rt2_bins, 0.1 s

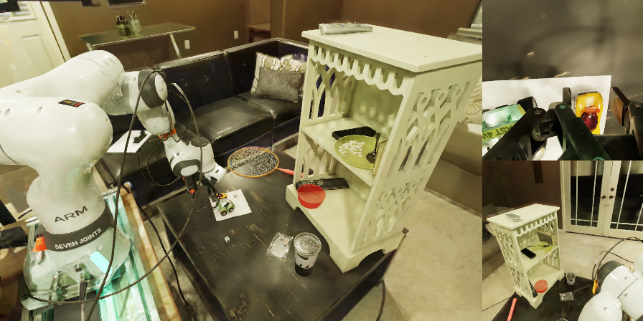R 437 377 26, 11 9 -99, 23 97 12, 40. Camera 114 -496 895, 40 71 -58, 86 -51 -4

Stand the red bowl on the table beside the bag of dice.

0 128 125 141 127 128 130 133
